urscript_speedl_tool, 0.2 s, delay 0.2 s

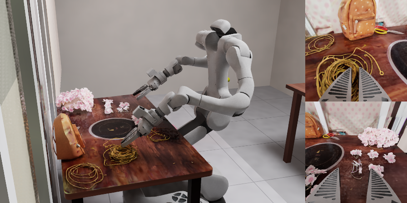R -109 714 2061, -79 56 -26, -31 0 95, 85. L -148 770 1480, -74 67 -5, -7 0 100, 19. Camera 821, 0 34 94, 100 0 0

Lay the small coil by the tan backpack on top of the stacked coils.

speedl(in_tool([0.000, 0.000, 0.000, 0.00, 0.00, 0.00]), a=5) # right
rq_move(72) # right
speedl(in_tool([0.000, 0.003, -0.009, 0.00, 0.00, 0.00]), a=5) # left
rq_move(179) # left
